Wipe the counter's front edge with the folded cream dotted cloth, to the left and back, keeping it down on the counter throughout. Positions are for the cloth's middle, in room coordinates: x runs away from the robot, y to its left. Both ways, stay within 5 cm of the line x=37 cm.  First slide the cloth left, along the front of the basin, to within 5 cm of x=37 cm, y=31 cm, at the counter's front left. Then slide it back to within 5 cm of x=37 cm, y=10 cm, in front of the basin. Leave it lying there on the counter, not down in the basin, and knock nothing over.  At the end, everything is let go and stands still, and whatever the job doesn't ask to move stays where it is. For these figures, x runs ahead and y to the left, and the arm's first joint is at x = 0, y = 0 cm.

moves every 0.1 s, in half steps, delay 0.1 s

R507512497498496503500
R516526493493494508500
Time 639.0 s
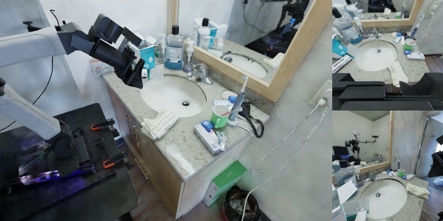C545 R475597383564567537550500413073

R532554486486486515493
R545578483481478524493
R549594480478472529490
R546598481477466531500
R539596481477464531490
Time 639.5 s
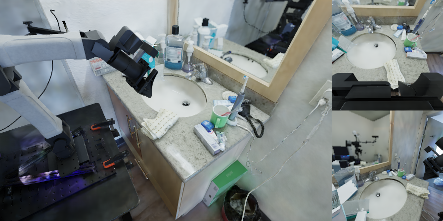C545 R484609379554577534555497417060

R537594480479464532500
R531586479480466530493
R527580479481468528500
R512562484486474524500
R503546488489480519500
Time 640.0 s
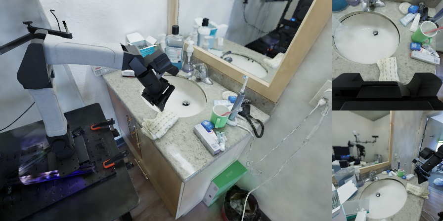C545 R495626375534589530570497429051

R492526490493488515500
R488516493497492510500
R487512495499496509500
R486512496499496509500
R486512496499498509500
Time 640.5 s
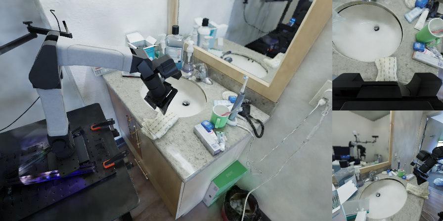C545 R496628374531591529574497432051

R486512496499498509500
R489512496499500509500
R492510498500500507500
R496508500
hold
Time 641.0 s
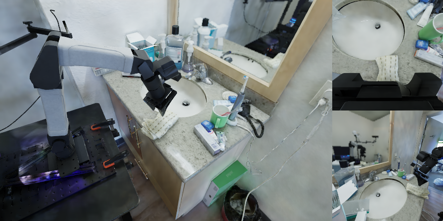C545 R494630373526592529574500433051

hold
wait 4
R513508510
R523518521
R529542529
R530562532
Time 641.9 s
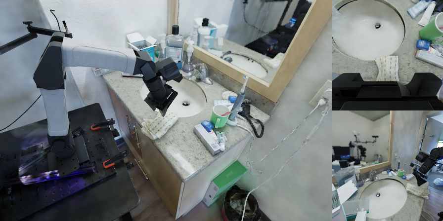C545 R496632374525592529574501433051

R520566526
R510566515
R501554503
R498544499
R502528501499502497469
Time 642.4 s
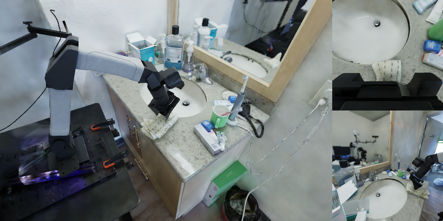C545 R498642377525592530575501434051

R502520501499502497469
R501518498498504499481
R499518497498504499490
R498518496498504499490
R497518498498502499490
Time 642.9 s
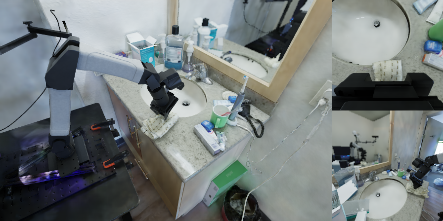C545 R498642377526592530575500434030

R497518498
R497514498
R496512500
R494512499
R493512500
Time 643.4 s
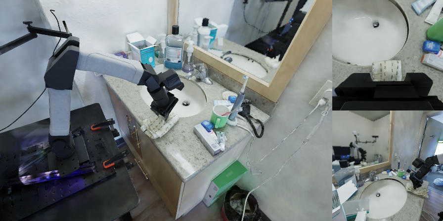C545 R499643377528591530575498433029

R491512499
R488510500
R490510501499502506490
R488510500499502506490
R489510498499502506490
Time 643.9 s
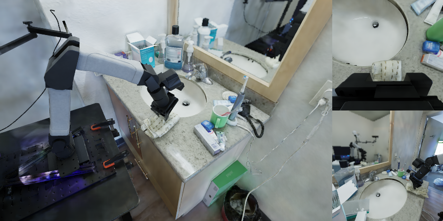C545 R499643377529591530574498433028

R489510498
R489510498
R489510498
R483502506
R474494512
R454494531
R434494549
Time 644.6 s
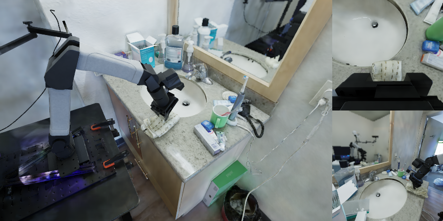C545 R499643377530591527573496432028

R409494574502498508490
R393494592504496509490
R391492600505498510490
R395490605507502509490
R406488607507504509490
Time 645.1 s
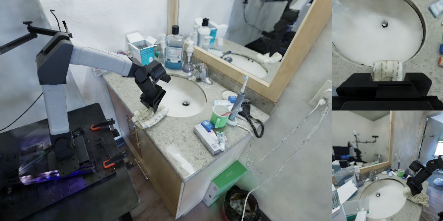C545 R485644392529592527575495435027

R412486608508506507490
R419486612507506504490
R429486611505506503490
R431484615505508503490
R428484616507506504490
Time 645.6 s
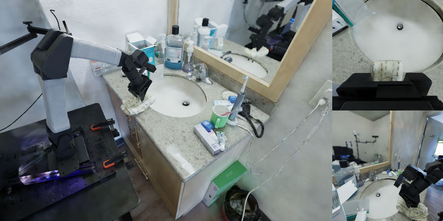C545 R468645413528592527576496435027

R425484614507506504490
R424484611505506503490
R425484609505506503490
R426484605504506505490
R433484593504504505490
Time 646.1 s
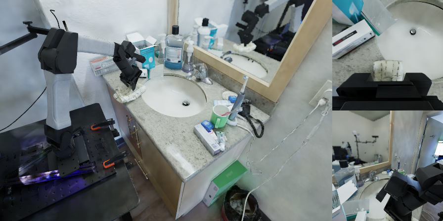C545 R454645435529592527575496434026

R440484581504504505490
R455486559504504505490
R466486545504504505490
R485486517504502505490
R499486497504500505490
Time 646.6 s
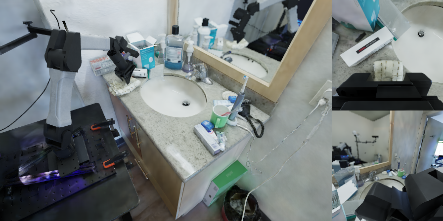C545 R446645448530592527574496433026

R518486469504498505490
R536486444504498505490
R553486415
R570488391
R582488379494494499490
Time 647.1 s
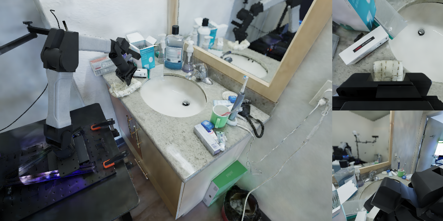C545 R450645441526591531573503431026

R585486378493494496490
R583486382493492496490
R579486384491490495490
R572486396492490493490
R565486404492490493490
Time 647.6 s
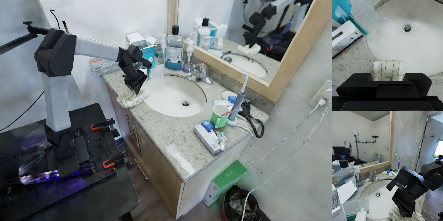C545 R463645423525592531572504430026

R548486424494490494490
R537484438494492494490
R525486454492492493490
R518486466492494493490
R516486470492494493490
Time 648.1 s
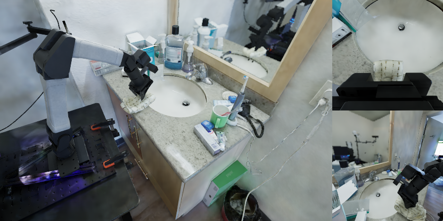C545 R469645414524592532573504432026

R515484472492496493490
R515484472494498494490
R515484472494498494490
R513486475494500494490
R509486482496500495490
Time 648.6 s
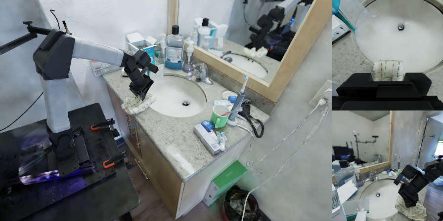C545 R471644412525592531574502433026

R501488494
R499490502
R499492506
R498494508
R498494508
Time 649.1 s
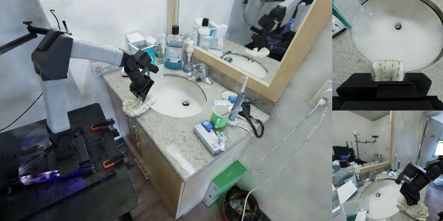C545 R471643409527592528574499433026

R499496509
R499496509
R499498509
R500498507
R500498507
R500498507
R500498507
R501498505
R501498505
R502498504
R502498504
R502498504
R502498504
R502498504
R502498504
R502498504
R503498502
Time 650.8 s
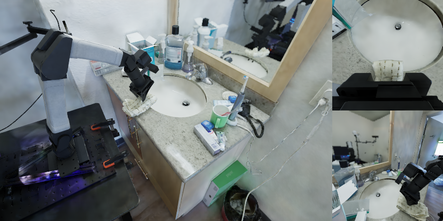C545 R471643409527592528574499433026

R502498504501500498524
R502498504501498498524
R501498503500498500518
hold
hold
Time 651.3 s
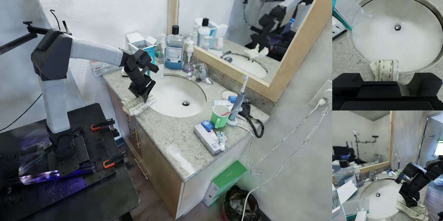C545 R472643410527592529574499433050

hold
hold
hold
R500492500
R502484501
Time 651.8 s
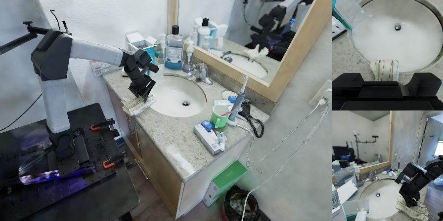C545 R472643410527592529574499433050

R502464501
R502452501
R489438487
R477428472
R463436457
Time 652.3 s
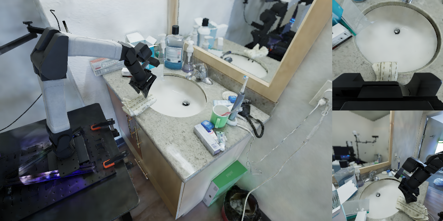C545 R473635411528591530574499433050

R461446453
R469470465
R478494475
R484512481494500506500
R486516485494500506500
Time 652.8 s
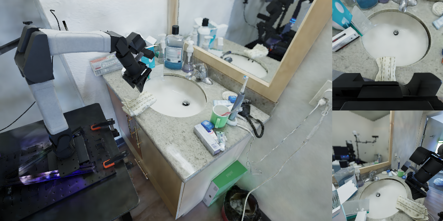C545 R469625407529590531574499433050

R488516486494500506500
R490512489
R495506492
R499502497
hold
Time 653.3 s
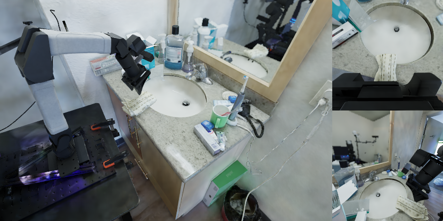C545 R467627405527592528574499433050

hold
hold
hold
hold
hold
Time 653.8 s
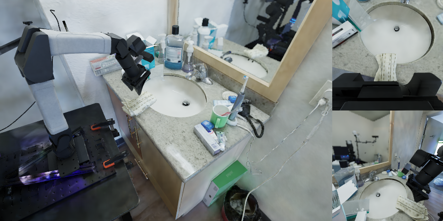C545 R467627405527592528574499433050

hold
hold
hold
hold
hold
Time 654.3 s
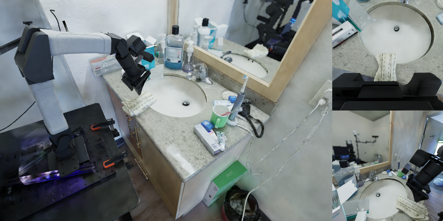C545 R467627405527592528574499433050

hold
hold
hold
hold
hold
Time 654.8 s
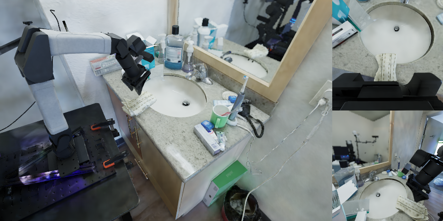C545 R467627405527592528574499433050

done
